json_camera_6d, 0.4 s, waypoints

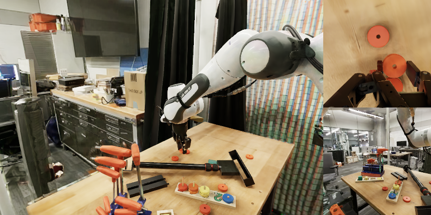R 106 217 933, 13 93 35, 48 25 -84, 36. Camera 497, -1 -96 -26
{"arm": {"position": [0.106, 0.217, 0.933], "rotation": [0.867, -0.280, 0.413, 0.481, 0.248, -0.841], "gripper": 0.036}}

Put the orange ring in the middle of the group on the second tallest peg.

{"arm": {"position": [0.113, 0.169, 0.846], "rotation": [0.955, -0.193, 0.227, 0.276, 0.288, -0.917], "gripper": 0.000}}
